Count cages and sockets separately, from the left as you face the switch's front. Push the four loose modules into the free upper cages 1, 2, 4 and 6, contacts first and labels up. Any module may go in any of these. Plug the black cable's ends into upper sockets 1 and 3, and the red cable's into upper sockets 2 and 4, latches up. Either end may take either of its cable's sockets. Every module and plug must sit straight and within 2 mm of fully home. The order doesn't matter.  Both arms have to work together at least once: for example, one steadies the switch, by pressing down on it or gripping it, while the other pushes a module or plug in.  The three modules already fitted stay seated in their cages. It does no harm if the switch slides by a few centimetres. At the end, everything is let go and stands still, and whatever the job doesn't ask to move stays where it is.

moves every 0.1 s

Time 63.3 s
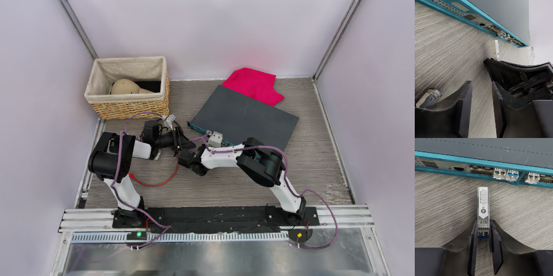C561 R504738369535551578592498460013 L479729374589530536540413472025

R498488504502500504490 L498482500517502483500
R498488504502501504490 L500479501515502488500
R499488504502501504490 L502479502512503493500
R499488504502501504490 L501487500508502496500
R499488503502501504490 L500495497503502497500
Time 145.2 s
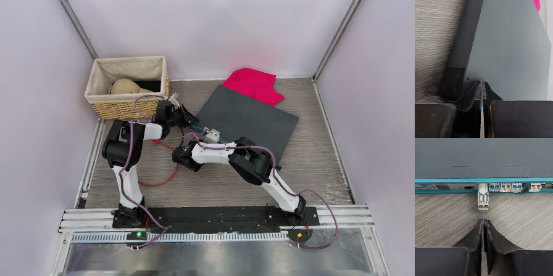C561 R502733374545544578586502449000 L483728409566542562562423487000

L499506498
L498506498
L498506498
R501500501 L498506498
R502499502 L499506498
R503499504501501499500 L499506498
R504499506 L499506498
R506499509501502500500 L498506498
R507499512 L498506498
R508499513501502499500 L498506498
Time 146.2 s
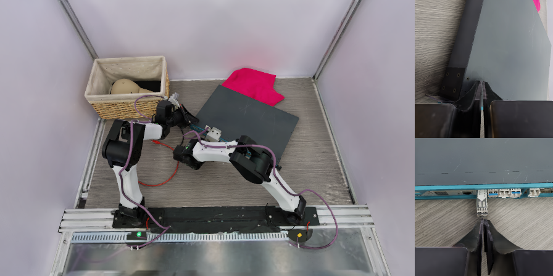C561 R504733376547544577585502447000 L483728409566542562562423487000

R507499514 L498506498
R507498513501502499500 L498506498
R506498513 L499506498
R505498512 L499506498
R504498511502501500500 L499506498
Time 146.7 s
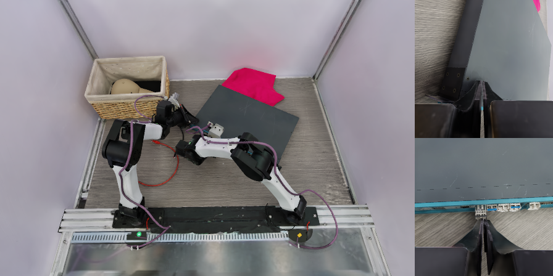C561 R506734380549544575583501445000 L483728409566542562562423487000

R503498509 L498506498
R503498508 L498506498
R503498508 L498506498
R504498509 L499506498
R504498509 L499506498
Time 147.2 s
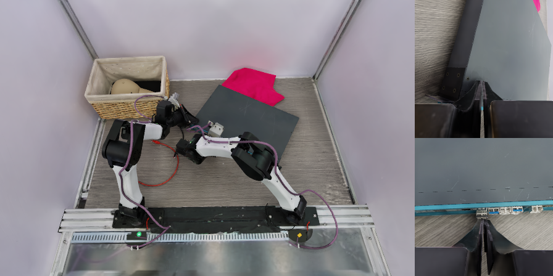C561 R506734381549544575584501445000 L483728409566542562562423487000

R504497508 L499506498
R504497508502502500500 L498506498
R504497508503502500500 L498506498
R504497507502502500500 L499506498
R503497507502502500500 L499506498
R503497506 L499506498
R503497506 L498506498
